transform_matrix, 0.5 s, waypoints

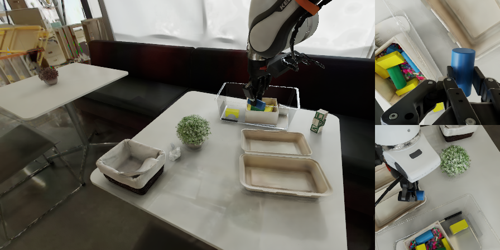R 523 -189 159, 1 -10 -99, 21 97 -10, 29. Camera 270 464 523, 56 -61 -56, -77 -64 -8
matrix: -0.979 0.205 0.013 0.523 0.203 0.974 -0.103 -0.189 -0.034 -0.099 -0.995 0.159; gripper: 0.029

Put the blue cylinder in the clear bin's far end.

matrix: -0.956 -0.291 0.026 0.672 -0.291 0.939 -0.182 -0.296 0.029 -0.182 -0.983 0.173; gripper: 0.000
